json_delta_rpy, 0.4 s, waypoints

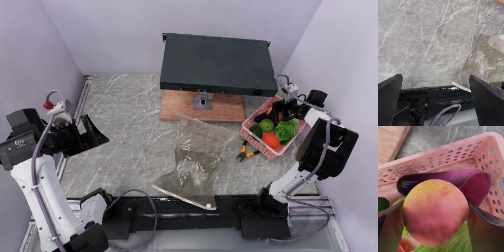R 407 -430 97, 71 33 -62, 42 -91 -1, 76. L 175 304 260, 64 -27 -72, 11 -90 43, 88. Camera -122 9 855, 52 -3 -86, -2 -100 2

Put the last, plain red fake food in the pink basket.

{"right": {"position": {"x": 8.1, "y": 8.8, "z": -17.5}, "rotation": {"roll": 1.8, "pitch": -2.0, "yaw": 1.5}, "grip": 1.00}, "left": {"position": {"x": 0.1, "y": 0.0, "z": -0.1}, "grip": 1.00}}
